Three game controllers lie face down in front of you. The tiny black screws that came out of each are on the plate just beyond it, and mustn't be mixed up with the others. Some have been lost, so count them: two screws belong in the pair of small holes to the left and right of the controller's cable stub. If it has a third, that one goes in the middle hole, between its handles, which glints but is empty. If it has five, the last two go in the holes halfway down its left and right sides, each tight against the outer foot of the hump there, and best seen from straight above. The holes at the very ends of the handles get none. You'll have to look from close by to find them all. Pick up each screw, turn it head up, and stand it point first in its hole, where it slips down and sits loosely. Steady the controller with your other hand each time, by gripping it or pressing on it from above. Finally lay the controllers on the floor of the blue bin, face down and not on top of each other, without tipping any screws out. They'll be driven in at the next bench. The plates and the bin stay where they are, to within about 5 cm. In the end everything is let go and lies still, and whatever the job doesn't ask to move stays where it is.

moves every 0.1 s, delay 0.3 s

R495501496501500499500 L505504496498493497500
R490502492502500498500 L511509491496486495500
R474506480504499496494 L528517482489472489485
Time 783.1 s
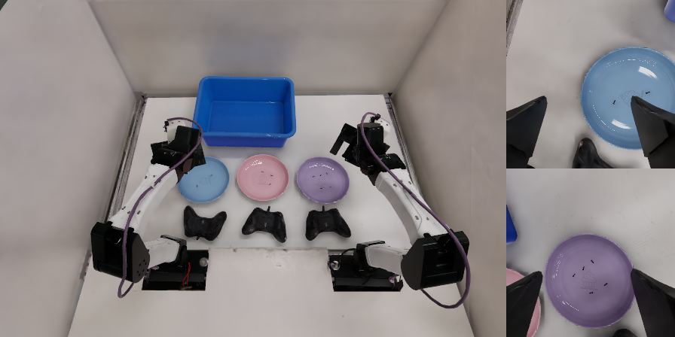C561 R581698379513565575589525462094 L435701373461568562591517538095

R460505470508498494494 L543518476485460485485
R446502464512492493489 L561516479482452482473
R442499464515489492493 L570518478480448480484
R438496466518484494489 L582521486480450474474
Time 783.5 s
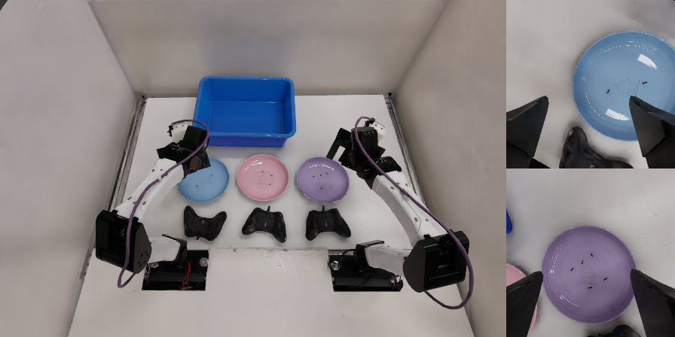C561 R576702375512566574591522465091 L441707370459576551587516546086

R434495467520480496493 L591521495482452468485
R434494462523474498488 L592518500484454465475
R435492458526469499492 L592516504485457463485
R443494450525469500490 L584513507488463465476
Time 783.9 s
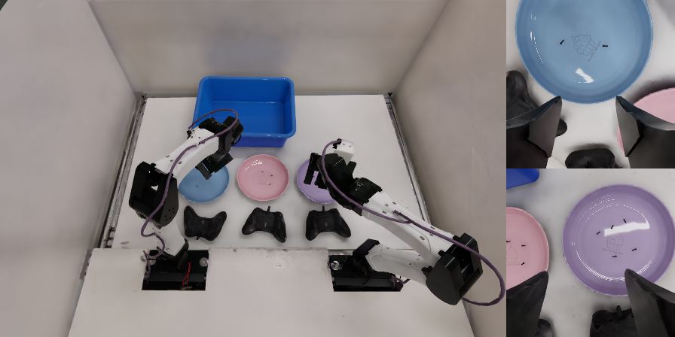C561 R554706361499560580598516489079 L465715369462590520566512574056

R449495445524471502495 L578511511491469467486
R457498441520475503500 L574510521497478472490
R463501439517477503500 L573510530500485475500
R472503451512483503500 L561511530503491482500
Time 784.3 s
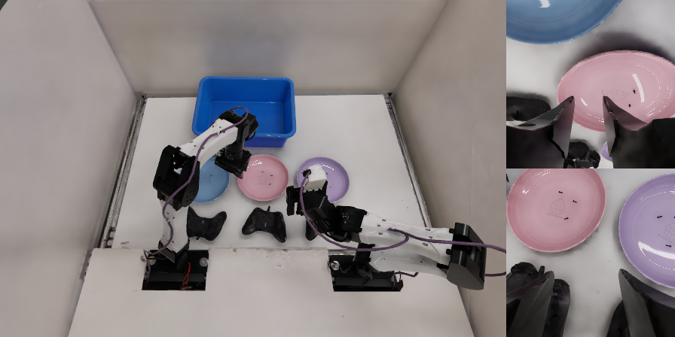C561 R533710343469546583595511529067 L490723371489599497537507593029

R478507463509488503500 L547513525503496487500
R492515483506495500500 L528513511501498494500
R502521494504499497500 L516512502500499497500
R504513501503501498500 L510505501
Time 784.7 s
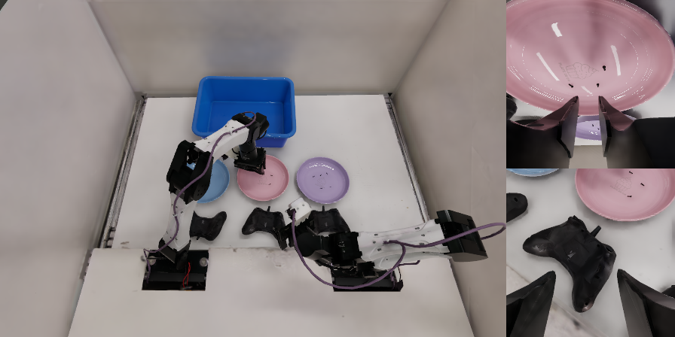C561 R521714323445537575581504558065 L508730378509599496525502597024

R502504502503502500500 L507501501
R499496502503502502500 L503501499
R499495502503502502500 L502501499
R500496502503502501500 L501501498
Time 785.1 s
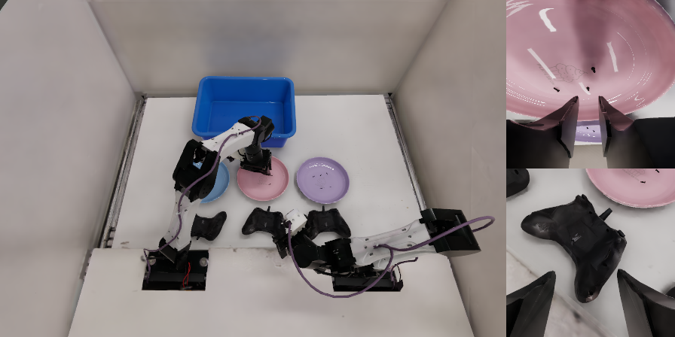C561 R521721319443538573579499562065 L512734379512599497526500597024

R501496502503502501500 L501501497
R501497501 L501501497
R500497501 L501501498
hold
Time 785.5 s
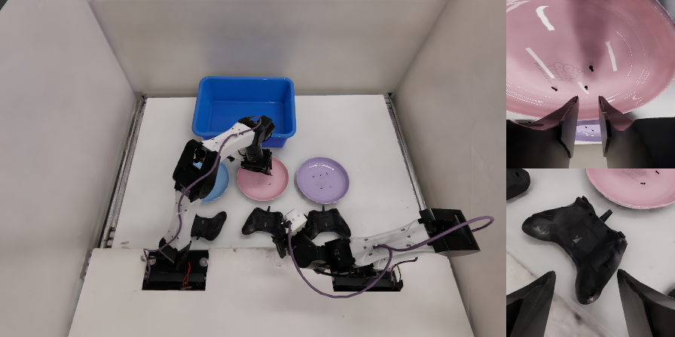C561 R521721320443537574579500561065 L513733379512599497525500597024

hold
hold
hold
hold
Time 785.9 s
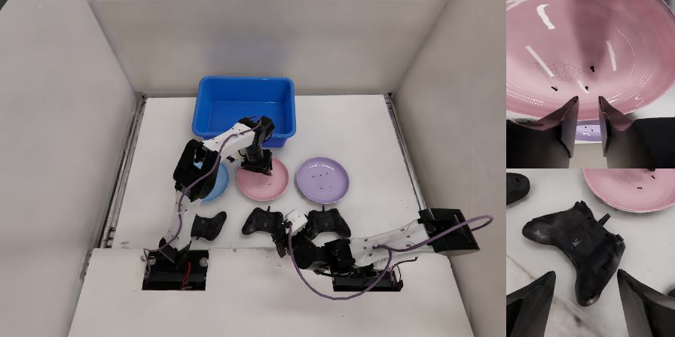C561 R521720320444535575580499560065 L513734379513599496524501597024

R500505499499499503500 L501502501
R499508499498498506500 L502505501
R495513498498498509500 L502507501
R489513497498498511500 L502509501
R493522498498498504500 L502508501
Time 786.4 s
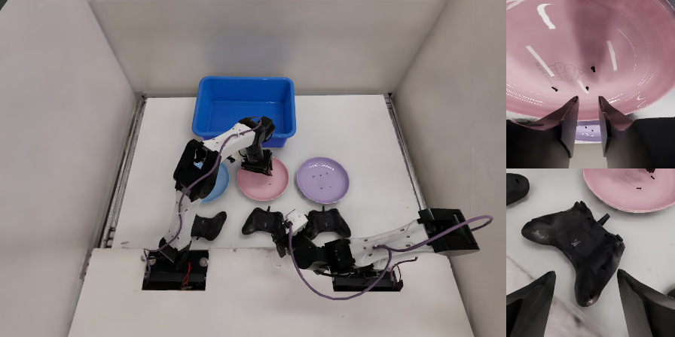C561 R521720320444534575580499560065 L513734379513599496524501597024

R500529499499498497500 L501508500
R501519499499498497500 L500509500
R499509499 L499510499
R495499498498499503500 L497512497
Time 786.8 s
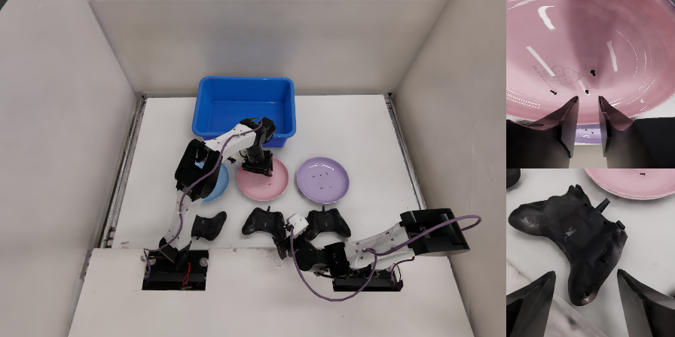C561 R522729320444534575580500560065 L514736379513599496524501597024

R494496498498499504500 L496513496
R495498498498499503495 L497510496
R496498498498499502495 L498507498
R496499498498499502494 L498505499
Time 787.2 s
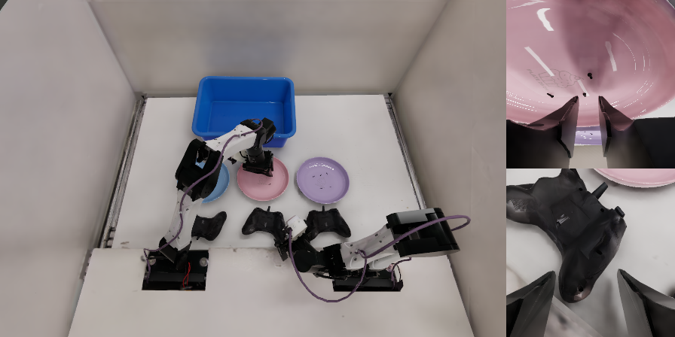C561 R523733320445535575580496560065 L514737379513599496524501597024

R497499499498499501494 L498505498
R498499499499499501495 L498505498
R498499500499500501494 L497505497
R498498500500500501494 L498504498
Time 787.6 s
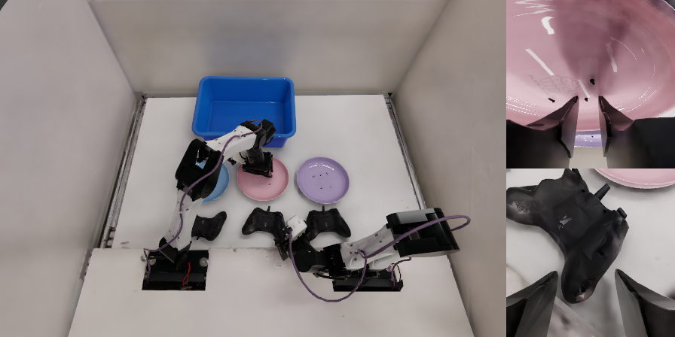C561 R523733320444535575579498561059 L514738379513599496524501597024

R499498501500500501494 L498503499
R499498500500500501494 L498502499
R499498500500500501494 L499502499
R499498501500500501494 L499502499
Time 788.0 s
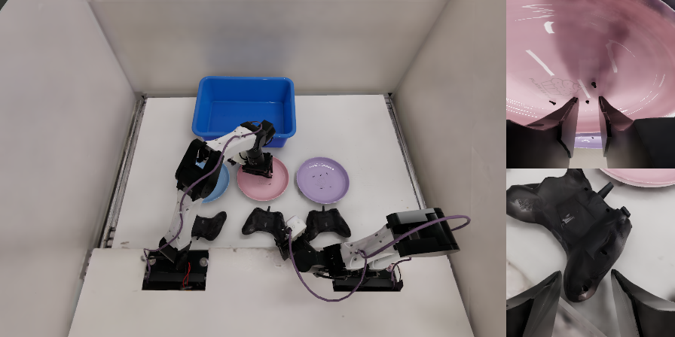C561 R523733319443536574579498562051 L514739378513599496524501597024

R499499501500500501494 L499502499
R499499500500500501495 L499502499
R499499500500500500494 L498502499
R500500500500500500494 L498502499
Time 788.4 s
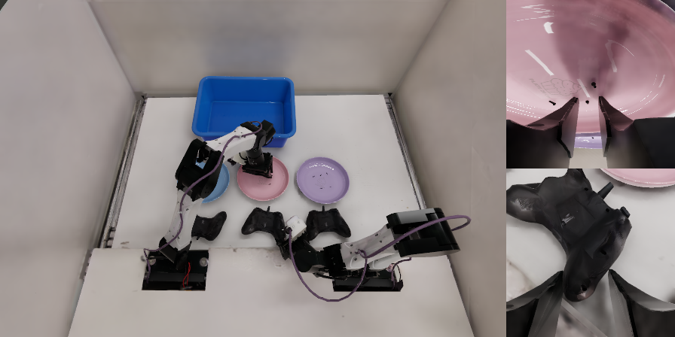C561 R522733319443536574579498562046 L514739378513599496524501597024

R500500500500500500495 L499502499
R500500500500500500495 L499502499
R500500500500500500507 L499502499
L498502499
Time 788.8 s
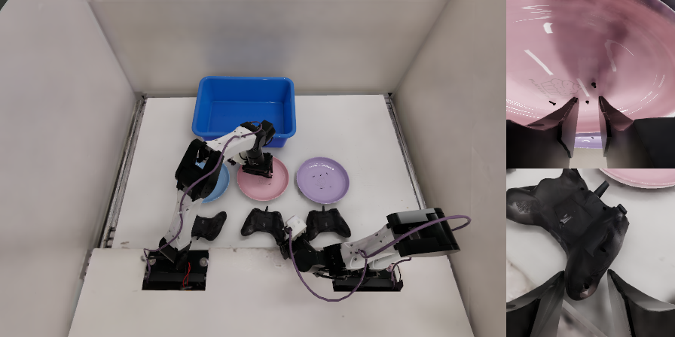C561 R522733319442535574579499562044 L514739378513599496524501597024

L499502499
L499502499
L499502499
L499502499
L498502499
L499502499
L499502499
L499502499
L498502499
L499502499
L499502499
L499502499499500501495
L499502499499500501495
L498502499499500501495
L499501499499500501495
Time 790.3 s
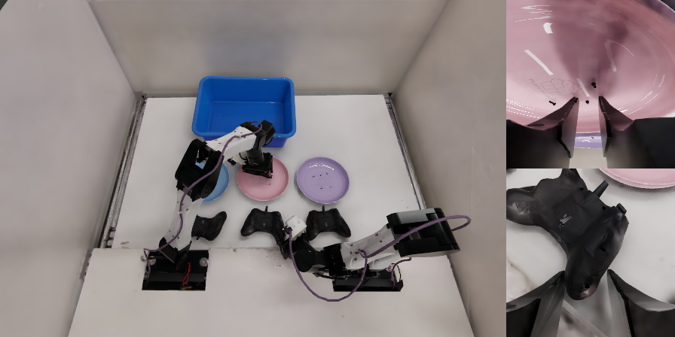C561 R522733319442535574579499562044 L514739378513599496524501597024

L498501499499500501495
L498501498499500501495
L498501498499500501495
L498501498499500501495
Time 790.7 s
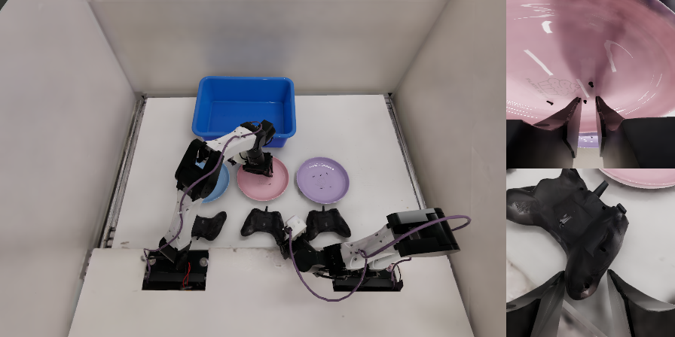C561 R522733319442535574579499562044 L514739379514599497524500597018

L498501498499500501495
L498501498499500501495
L498501497499500502495
L498501497498500502495
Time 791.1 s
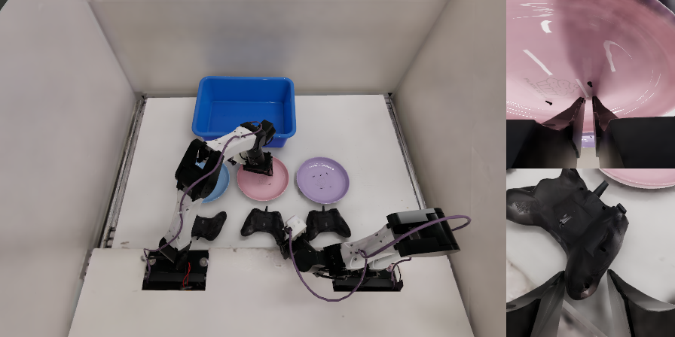C561 R522733319442535574579499562044 L514739379514599497524499597010

L497501497
L497501496
L498501497
L498501497499500501508
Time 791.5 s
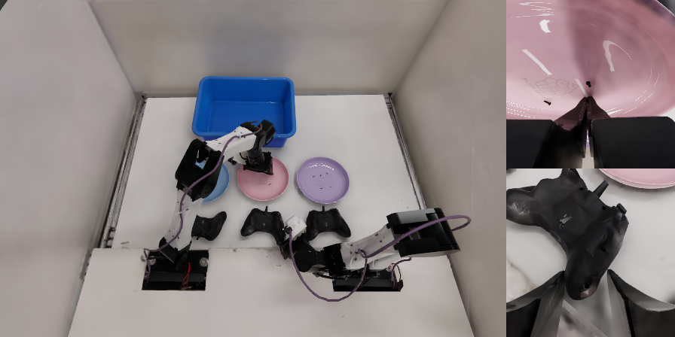C561 R522733319442535574579499562044 L514739379514599497524499597002

L499501498
L499501498
L499501498
L499501499
L499501499
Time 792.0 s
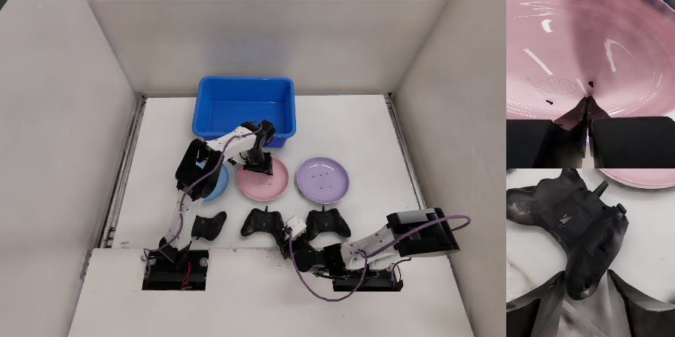C561 R522733319442535574579499562044 L514739379514599496524500597002

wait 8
L499493499
L499486499
L493479493500503504500
L488471488499505507500
L473461473502513515500
L463450463506521521500
L460436459514528523500
L459427459519533522500
L466430468525536521500
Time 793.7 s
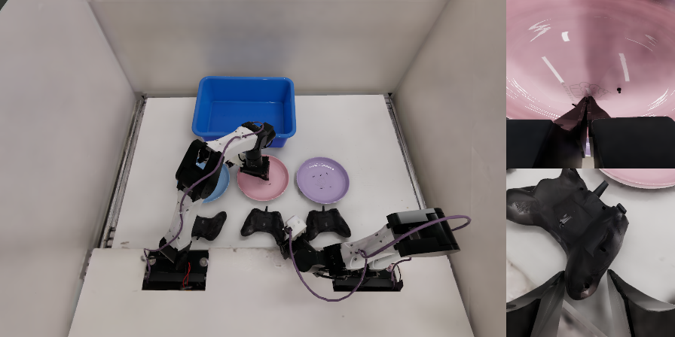C561 R522733319442535574579499562044 L510739373505599490526509596002

L473439478528537520500
L483451490531538520500
L490458497533539519500
L499462504537541516500
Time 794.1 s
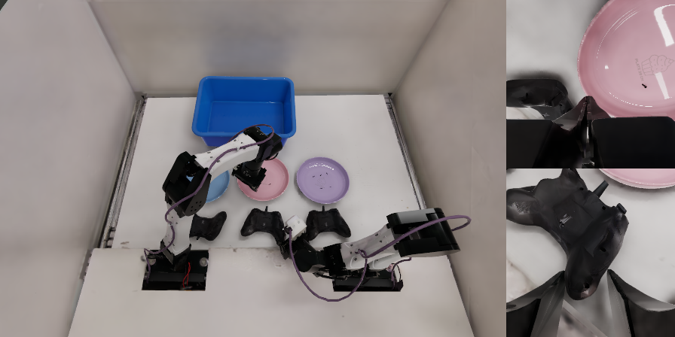C561 R522733319442535574579499562044 L499724356478598500551512585002

L506462508540542513500
L517463511542541506500
L529464514542540499500
L541467515541539492500
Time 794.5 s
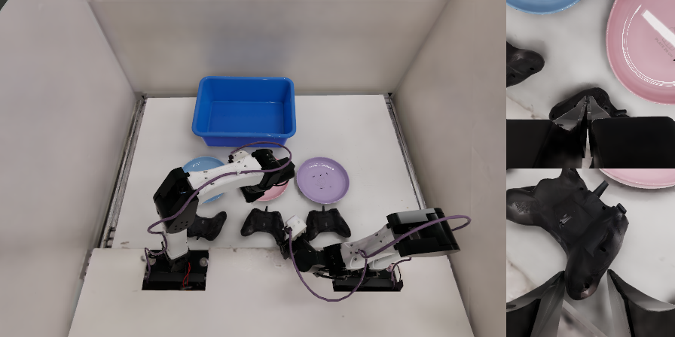C561 R522733319442535574579499562044 L493715345462585537583513555002

L550468514540539488500
L558470514537536482500
L563470514534532477500
L560474514528526475500
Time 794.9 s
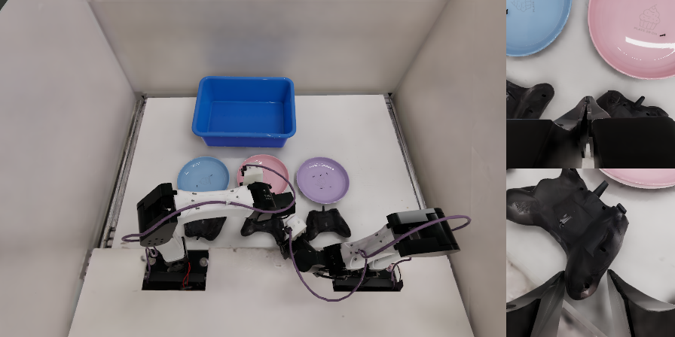C561 R522733319442535574579499562044 L494713342479566573598513516002

L554477512525523475500
L541485508519517479500
L531490505515512481500
L525489503511507483500
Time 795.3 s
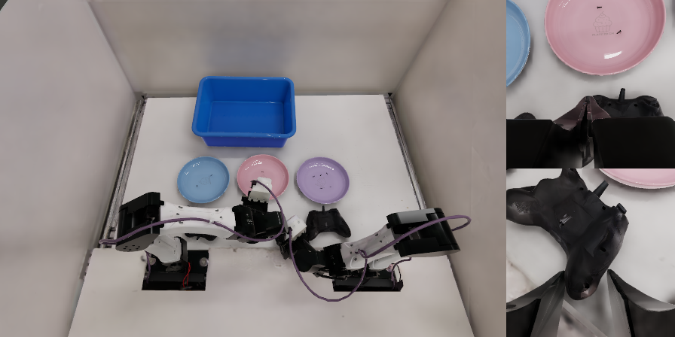C561 R522733319442535574579499562044 L501717342508550586598511485002

L523486503508502485500
L522486503506500486500
L520491501505500489500
L519491501503500488500
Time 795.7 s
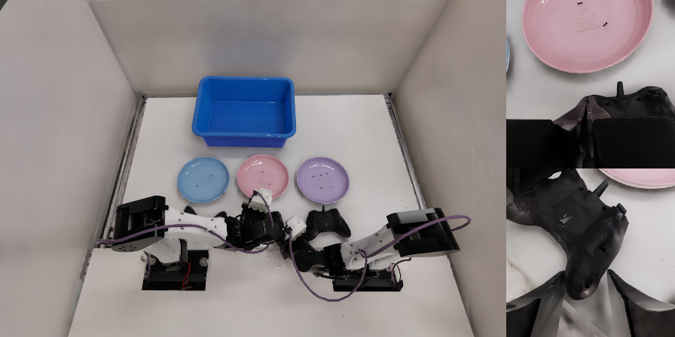C561 R522733319442535574579499562044 L502725341520543588595513472002

L519490501501501488500
L520490501499501488500
L520491500499502488500
L520491500498502488500
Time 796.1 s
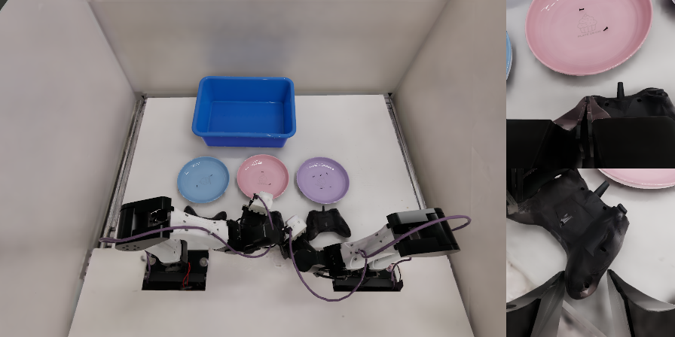C561 R522732320443535574579499562044 L502725341519538590595515474002

L520491500498502489500
L520491500498502489500
L519490499499502489500
L518490499499502489500
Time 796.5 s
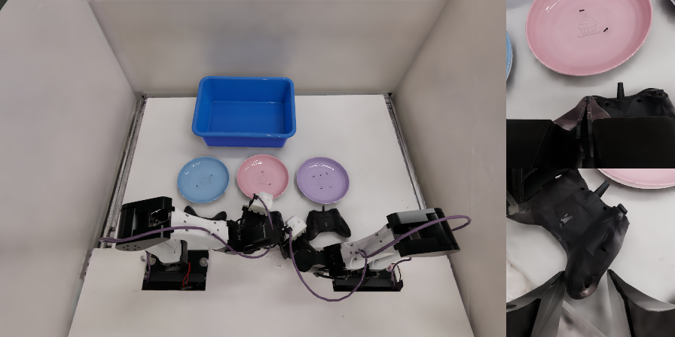C561 R522732320442535574579499562044 L502725341519537591595515474002

L516491500499501490500
L509490502501499494500
L503490503502497496500
L501491504503497498500
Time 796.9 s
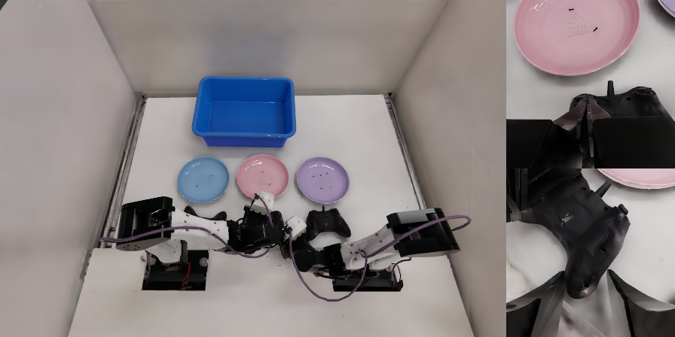C561 R522732320443535574579499562043 L505725340524539589595509470002

L500491504503497499500
L498493504503497500500
L497494503503497500500
L496497503502498501500
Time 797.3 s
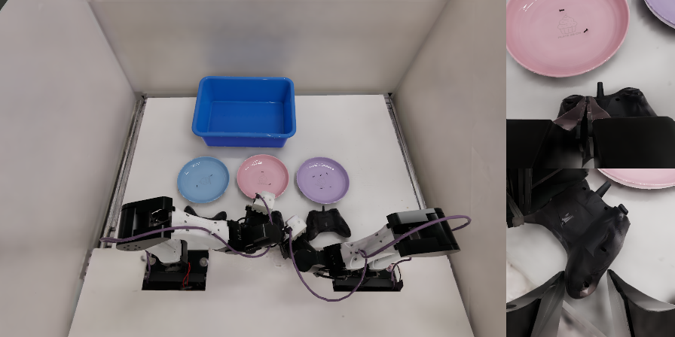C561 R522732320443535574579499562043 L507725340527539588595505469002

L496499502
L497500501
L498500500
L498501500
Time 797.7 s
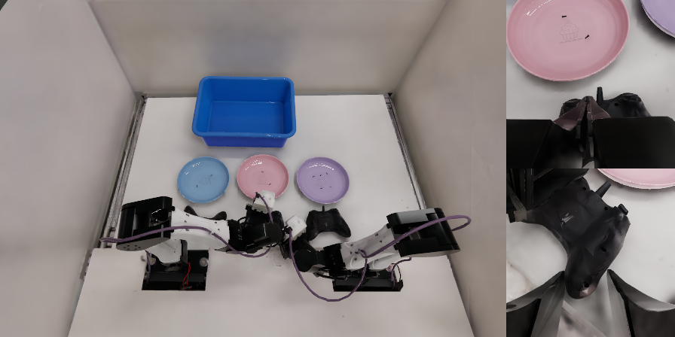C561 R522732320443535574579499562043 L508723341525537589596504471002

hold
hold
hold
L500502500
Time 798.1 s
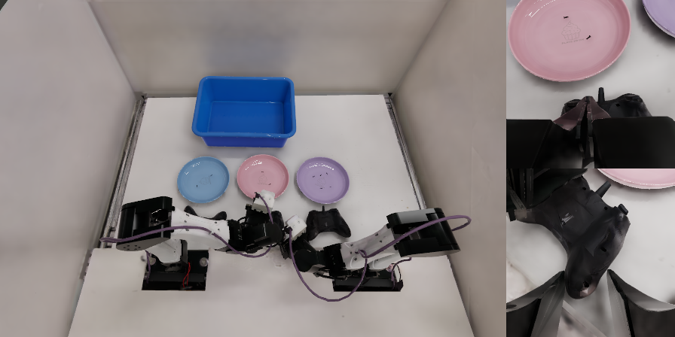C561 R522732320443535574579499562043 L507723341525537590596505472002

L500503501500500499500
L501505501
L500507501
L500510500
L499513499
L497516498
L495518497500500502500
L494516497
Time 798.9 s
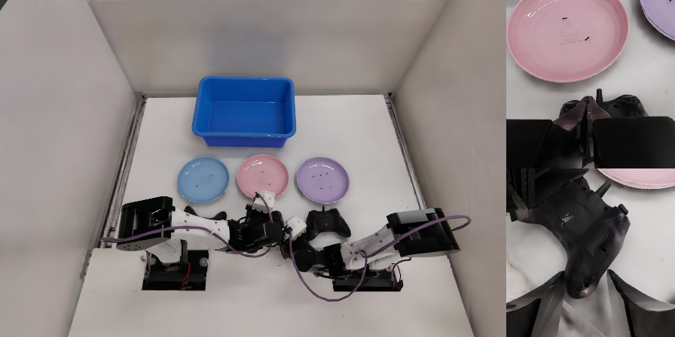C561 R522732320443535574579499562043 L508723341525536590596503472002

L494514497
L495511498
L495510498
L495509499
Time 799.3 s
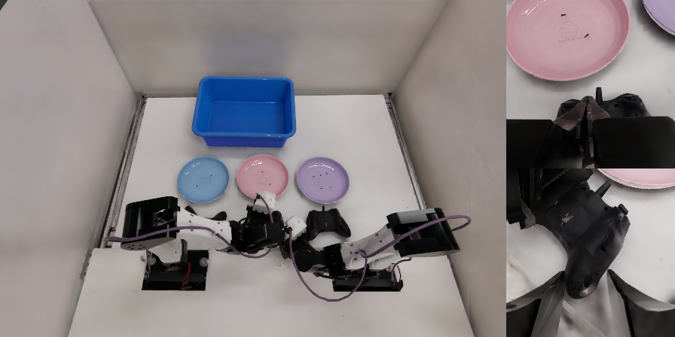C561 R522732320443535574579499562043 L508725341525537590596504472002

L498505499
hold
hold
hold
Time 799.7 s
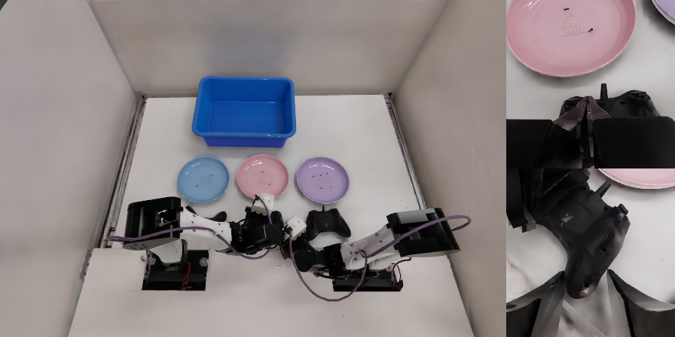C561 R522732320442535574579499562043 L506727341524537590596506472002

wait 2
L500501498
L500502497
L500502497
L499502499
L498501500
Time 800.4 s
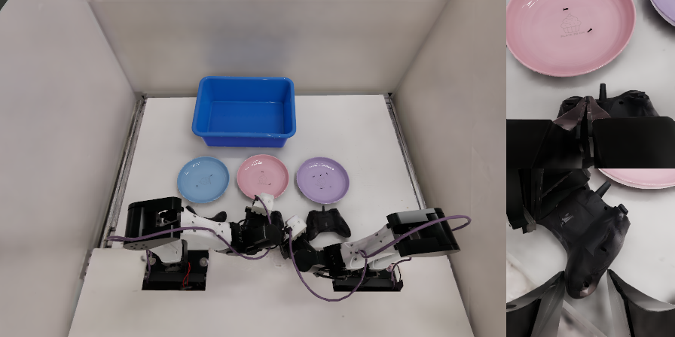C561 R522732320442535574579499562043 L507727341524536590596505473002

L498500501
L498500500
L498500501
hold
L498500501
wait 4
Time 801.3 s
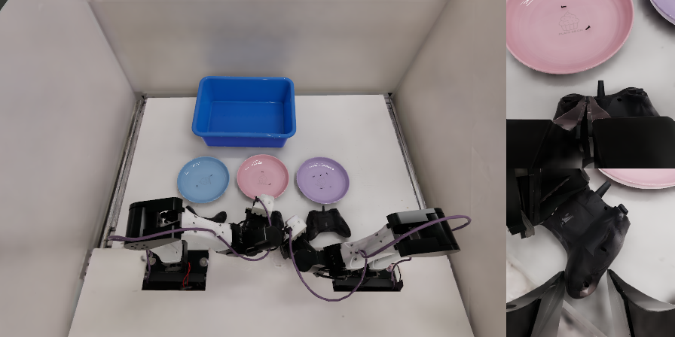C561 R522732320442535574579499562043 L507728340524537590596505472002

hold
hold
hold
L501499502
L501499502
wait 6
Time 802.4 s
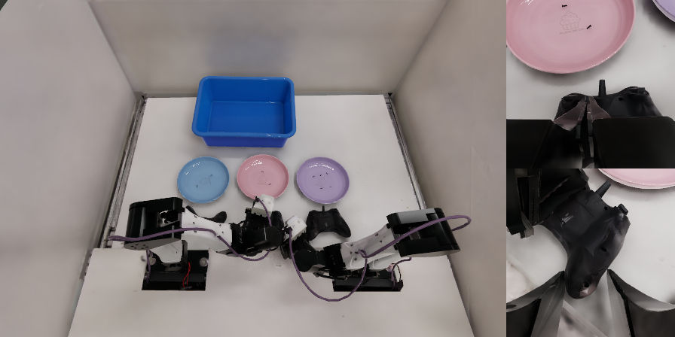C561 R522732320442535574579499562043 L507728340524537590596506472002

L501499501499500499514
L501500500499500499507
hold
hold
